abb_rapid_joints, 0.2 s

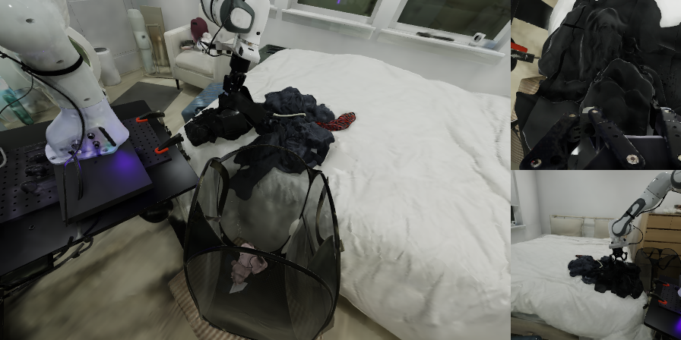R joints -14 19 7 -127 -1 128 57, 467 -47 234, -30 7 -95, 87 44 -24, 50. Camera 49 -698 638, 47 49 -74, 79 -61 9
MoveAbsJ [-13.5,19.0,6.8,-126.7,-0.6,128.1,56.6], vmax, fine, tool0;
g_MoveTo 50.0;

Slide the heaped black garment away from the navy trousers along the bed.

MoveAbsJ [-12.9,19.9,7.8,-128.2,0.5,129.2,56.7], vmax, fine, tool0;
g_MoveTo 17.9;
